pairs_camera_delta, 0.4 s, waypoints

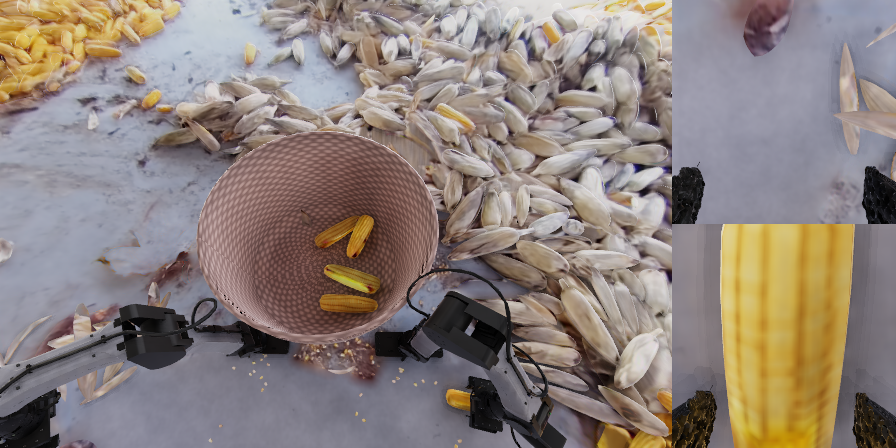R 368 486 785, -8 48 87, -21 85 -49, 68. L -593 416 599, -23 61 76, -48 -75 46, 78. Camera 954, -2 -51 -86

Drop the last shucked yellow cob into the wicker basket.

R: position x=+0 y=+1 z=+0 rotation rx=+0.0 ry=+0.0 rz=+0.1 grip=-40 | L: position x=+0 y=+0 z=+0 grip=-1
